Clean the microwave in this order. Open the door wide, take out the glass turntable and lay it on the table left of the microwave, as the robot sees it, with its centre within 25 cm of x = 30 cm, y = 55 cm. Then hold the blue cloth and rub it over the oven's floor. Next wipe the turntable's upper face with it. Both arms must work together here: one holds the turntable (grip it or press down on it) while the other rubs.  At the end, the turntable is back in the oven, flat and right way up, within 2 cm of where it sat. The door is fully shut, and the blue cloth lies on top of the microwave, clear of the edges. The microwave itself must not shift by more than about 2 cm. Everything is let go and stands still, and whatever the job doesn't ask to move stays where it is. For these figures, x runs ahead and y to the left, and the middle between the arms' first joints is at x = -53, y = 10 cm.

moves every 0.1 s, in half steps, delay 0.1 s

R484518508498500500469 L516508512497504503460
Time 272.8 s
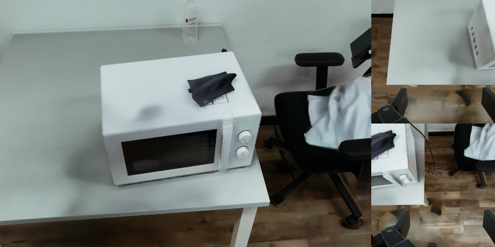C547 R591605382496588547600501507087 L393604368494588548600502509088

R470534515496498499469 L532516522494508507460
R442564529494496499469 L560532543488514514460
R430580535492496498483 L572540552486516517460
R411600544490496498500 L593550568481522520461
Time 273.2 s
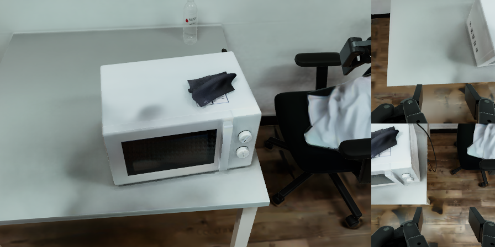C547 R582614386496590544600501508056 L402608374491590543600509502047

R406606547488494499500 L600554571478524522467
R399612550488494499500 L609556578477528525482
R400612548488494499500 L608556580477526525500
R400612548490494498500 L610556580477526525500
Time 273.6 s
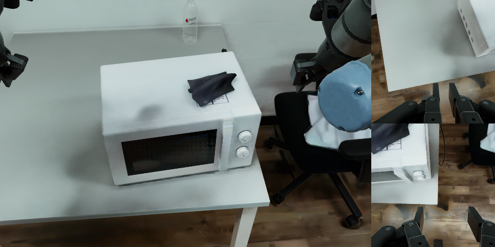C547 R565634395495593537599501511056 L421619387484593532596523483015

R402610548490494498500 L608556580477526525500
R402612546488494497500 L607556577480526524500
R402612546488496497500 L601554574480526524500
R402612546488494497500 L586546562483520519500
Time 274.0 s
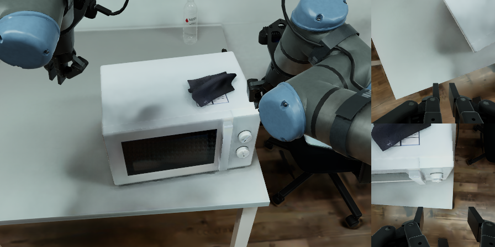C547 R548654403496595530599500515056 L440629401474594523588533465015

R401608550490494500500 L574538553486518517500
R425608546492496500500 L549526536489512512500
R449608541 L537518527492508508500
R476602533 L516508512497504503500
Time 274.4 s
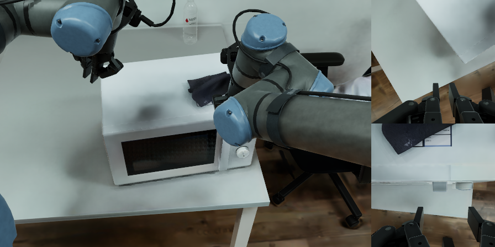C547 R534673412495596526598500517056 L450634409468593518581537455015

R487596528 L507504506
R498580518
R499570514
R500554508
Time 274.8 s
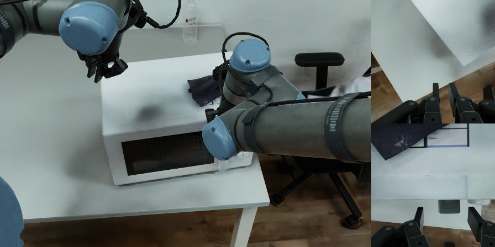C547 R532687416495596526599500517056 L451635410468593519580537454015

R498546508
R500526502
R500514500
hold
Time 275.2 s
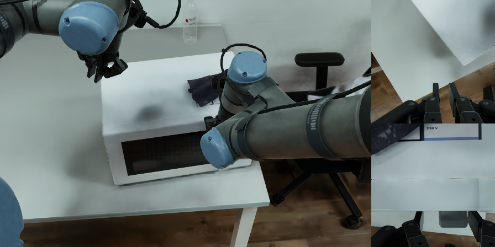C547 R532694417495597526599500517056 L451635410467593519580537454015

hold
hold
R504500501500498500460
R510500502500498500460
R508500502500500500460
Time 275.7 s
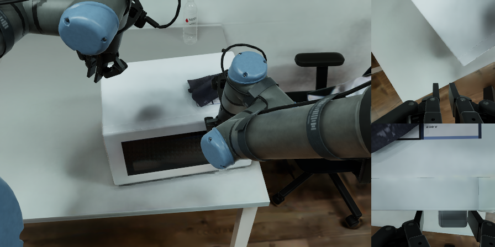C547 R532694417495597526598500518049 L451635410467593519580538454015

R504500501500500500460
R502500500500500500473
R502498500500500500473
R502498482498506500473
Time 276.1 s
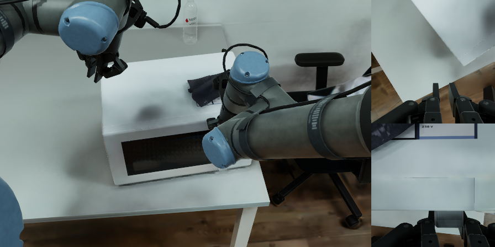C547 R533694417495597525598501518028 L451635410467593519580538454015

R503500464499512498490
R501500436499520498490
R500498424500526498490
R492498405500532500490
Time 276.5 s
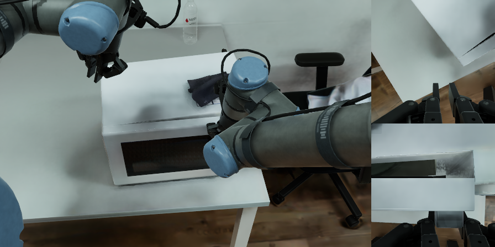C547 R533694408498597525600500508028 L451635410467593519580538454015

R488498396500536500490
R479498392502538500490
R475498391502538500490
R466498395502538500490
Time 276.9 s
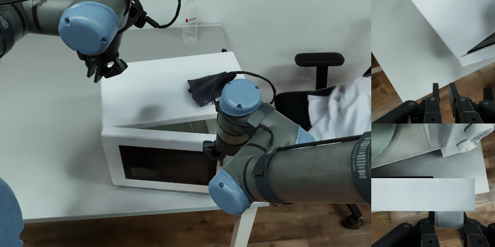C547 R531694391504597525599500488028 L451635410467593519580538454015

R461498396500538500490
R453498398500540500490
R448498401500538500490
R441498405502538500490
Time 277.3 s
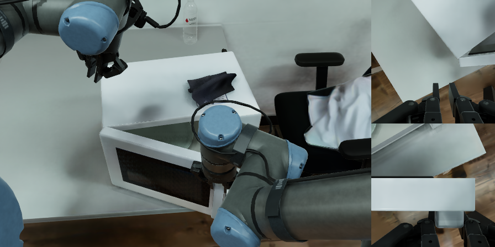C547 R523694370510597523592499461028 L451635410467593519580538454015

R436498408502538500490
R433498418500536500490
R433498426500534502490
R442498441500528502490
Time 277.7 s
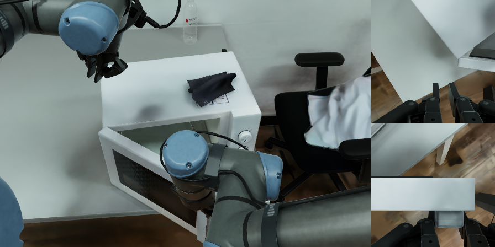C547 R512694355516597520581499442028 L451635410467593519580538454015

R448498450501524502490
R464498469500516500490
R473498477500512500490
R486498490
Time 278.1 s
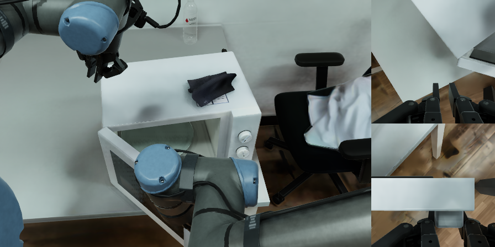C547 R505694348517597519573500432028 L451635410467593519580538454015

R493498494
hold
hold
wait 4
R498498500500500500529
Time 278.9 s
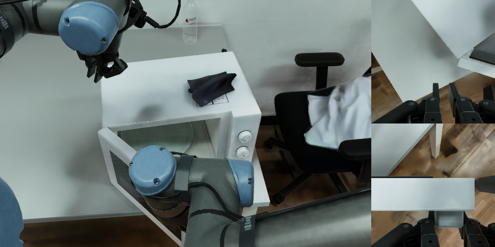C547 R504694347518597518573500431028 L451635410467593519580538454015

R498498500500500500529
R498498500500500500529
R498498500500500500522
R495472497500500500510
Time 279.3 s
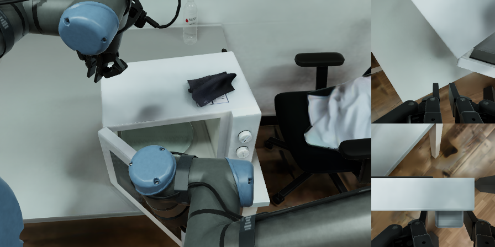C547 R504694347518597518573500431051 L451635410467593519580538454015

R491448496
R491412496
R497398497502498500500
R538402523504486499500 L521514491
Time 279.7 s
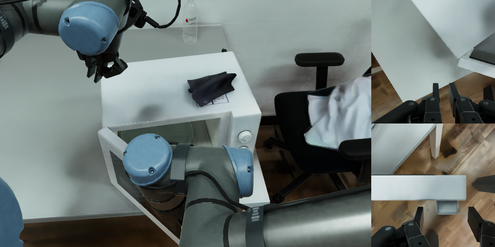C547 R503681346518597518573500431056 L451635410467593519580538454015

R577422549505476497500 L540528481
R617446576507468496500 L572554466500498500500
R627458580507468496500 L588572460
R634466584507468496500 L609588450498496500500
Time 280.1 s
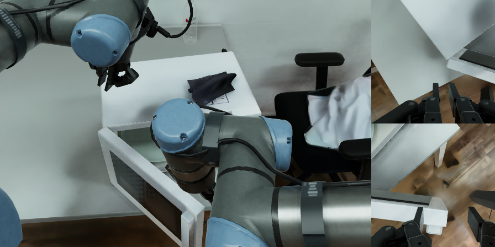C547 R519669357516595525583501445056 L461642405467593519581537455015

R632466585507468496500 L614592447
R631466587509466496500 L618594444
R628466591509466496500 L618596444500498502500
R620464599511464497500 L605602449
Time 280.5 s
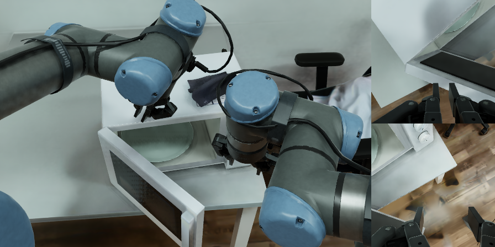C547 R542663373512594533593501463056 L482658395467593518582537456015

R614464606514462495500 L591610454
R601464617517458496500 L556618466
R593466625519458496500 L530622476
R579468632519458498500 L494608472500502500500
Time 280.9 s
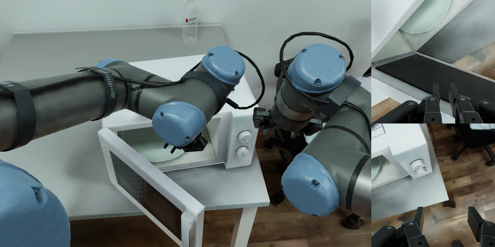C547 R561656393504590544599502488056 L494678388467593517582538456015

R568466634521458499500 L478588462500506500500
R554470616519464498500 L458548445500520500500
R546474600517468498500 L447518438500534500500
R533482568511478498500 L436498433500546500500
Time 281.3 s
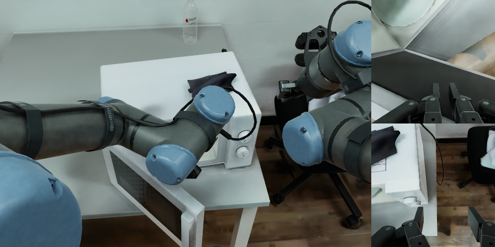C547 R572651414493584554599501511056 L488690380469593521577538448015

R523488549508484500500 L433500436498550500500
R509496521504494501500 L429500444500552500500
R505498512 L426500449500554500500
L424498457500552500500
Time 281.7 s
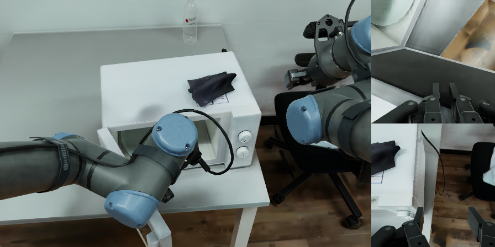C547 R575649420489582556598501518056 L475690369477593530556538426015

L426500464500548500500
L442500476500536500500
L457500483500526500500
L481498495500512500500
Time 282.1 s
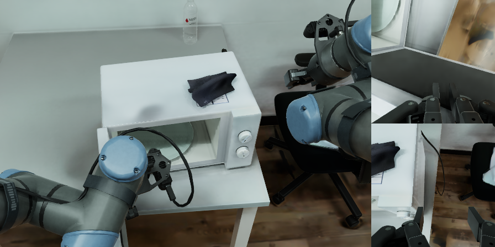C547 R575649421489582556598501518056 L464690364485593534536537415015

L492500498
hold
hold
hold
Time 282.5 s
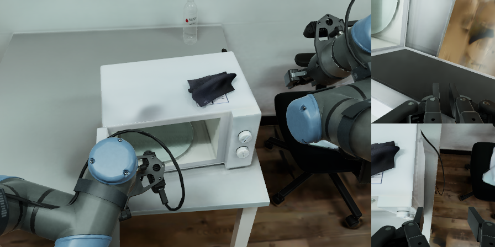C547 R575649421489582556598500518056 L463689364485593535535538414015

L520504511504498501500
L538508522509496504500
L571514540519492509500
L587518550526490512500
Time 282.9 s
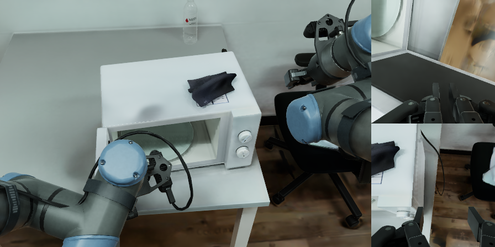C547 R575649421489582556598500518056 L468691367482590539536543417015

L605528567534488514500
L611538576537488517500
L604558587542490521500
L593572590544494523500
